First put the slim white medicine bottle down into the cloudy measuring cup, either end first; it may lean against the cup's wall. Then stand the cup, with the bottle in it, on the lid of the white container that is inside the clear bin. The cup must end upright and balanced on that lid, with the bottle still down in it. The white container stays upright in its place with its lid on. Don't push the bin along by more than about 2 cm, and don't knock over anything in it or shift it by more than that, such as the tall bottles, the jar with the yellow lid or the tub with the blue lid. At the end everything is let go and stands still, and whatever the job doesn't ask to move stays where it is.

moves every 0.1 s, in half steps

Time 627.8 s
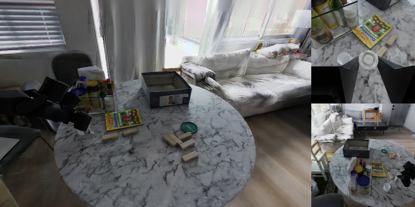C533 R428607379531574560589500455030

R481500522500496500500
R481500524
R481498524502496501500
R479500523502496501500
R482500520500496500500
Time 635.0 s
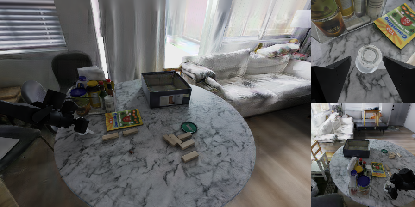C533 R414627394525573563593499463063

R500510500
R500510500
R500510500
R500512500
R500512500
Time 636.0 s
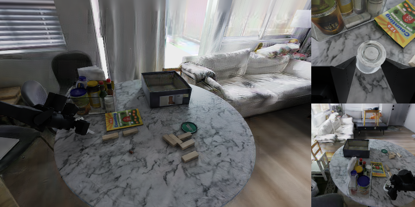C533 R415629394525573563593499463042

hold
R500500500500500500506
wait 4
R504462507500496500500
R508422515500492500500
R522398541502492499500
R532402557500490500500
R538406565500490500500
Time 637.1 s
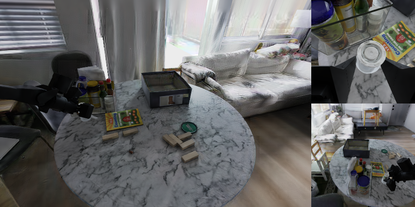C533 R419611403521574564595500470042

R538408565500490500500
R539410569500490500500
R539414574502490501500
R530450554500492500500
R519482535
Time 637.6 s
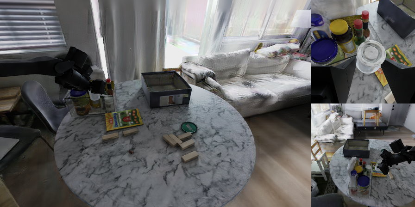C533 R428594419516574566597500477042

R513498527
R515496527502498501500
R516494525
R516496525500496500500
R516492525
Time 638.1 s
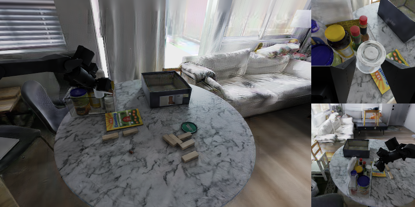C533 R432594425514574566598501479042

R513492527
R508496515
R508498515502498501500
R510498517
R509500519
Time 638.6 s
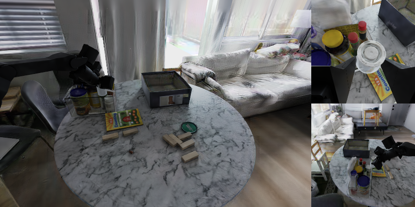C533 R434594430513574566598501480042

R510498517500498500500
R510496515
R509498513
R507498512501498498500
R507496512
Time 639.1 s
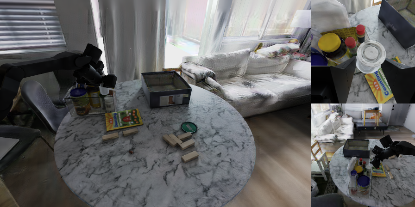C533 R436594433512574566598501481042

R505498512
R506498508
R504498507
R504498509
R506498510502498501500
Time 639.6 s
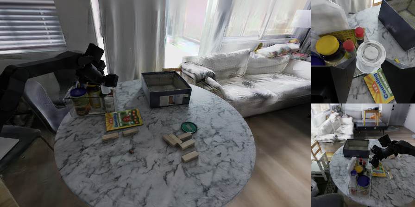C533 R437594436512574566598501482042

R506498510
R506496508
R506498508
R504498507
R504498507
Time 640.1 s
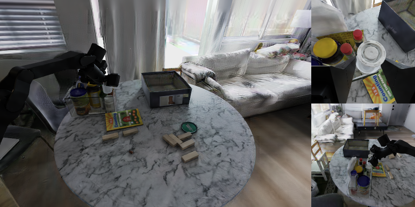C533 R439594437511574566598501482042

R504496509500498500500
R504496507
hold
hold
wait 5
R498504499
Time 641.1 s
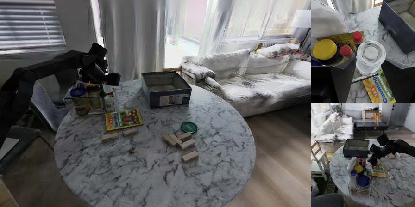C533 R439594438511574566599501483042

R498508499
R498508499
R498508499
R498506499
R498506499
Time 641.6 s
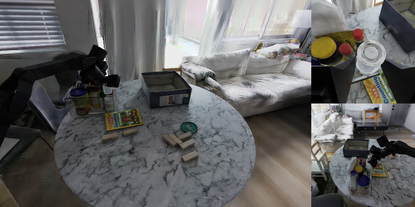C533 R439596438511574566599501483042

R500506500
R500508500
R498510499
R501506498
R501506498
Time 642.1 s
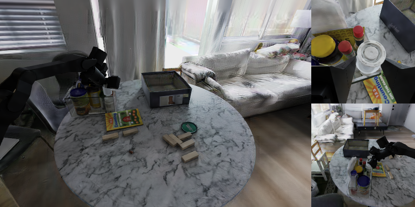C533 R438598438510574566599501483042

R501506498
R500508500
R500508500
R500504500
R502504499
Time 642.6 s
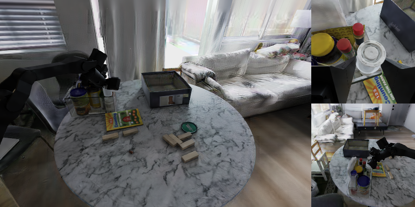C533 R438600438511574566599501483042

R500508500
R501510498
R500508500
R500504500
R500504500
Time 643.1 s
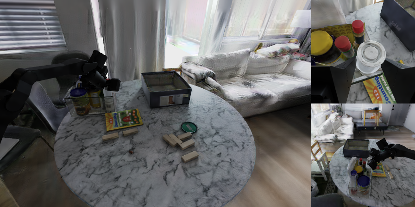C533 R438602438511574566599501483042

R502506499
R502510499
R500506500
R501506498
R501506498
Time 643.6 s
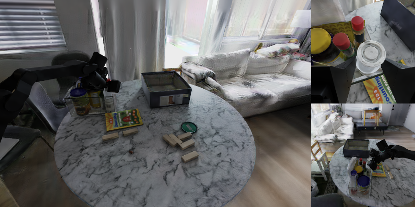C533 R438603438511574566599501483042

R500506500
R500506500
R500508500
R501508498
R500500500
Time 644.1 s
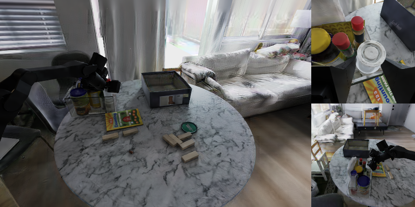C533 R438604438511573567599501483042

R500500500
hold
hold
hold
R500502500500500500519
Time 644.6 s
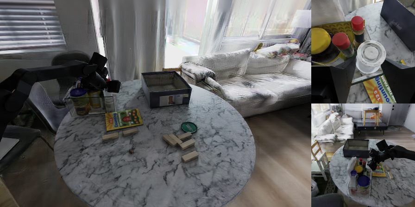C533 R438604438511574567599501483046

R502502499500500500519
R500502500500500500510
hold
hold
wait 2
R496470472
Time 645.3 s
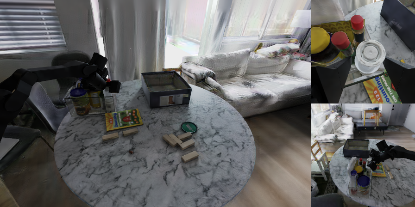C533 R438603437511574567599501483060

R491444443
R487426428
R486420423
R493454452
R496486484
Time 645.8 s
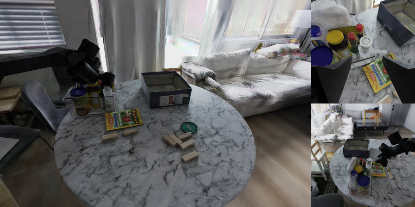C533 R436587423511573567599501483060

R499506502
R499504502
hold
hold
hold
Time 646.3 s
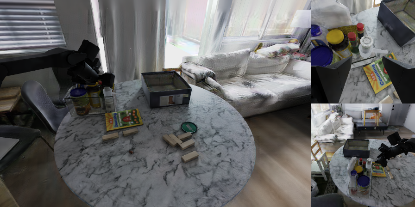C533 R436588424511573567599501483060

hold
hold
hold
hold
hold
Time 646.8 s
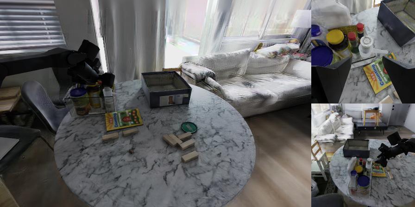C533 R436588424511573567599501483060

hold
hold
hold
hold
hold
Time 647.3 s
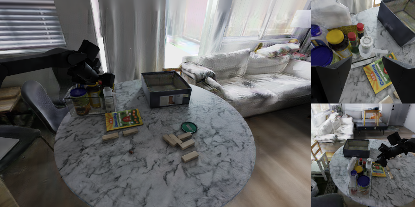C533 R436588424511573567599501483060

done
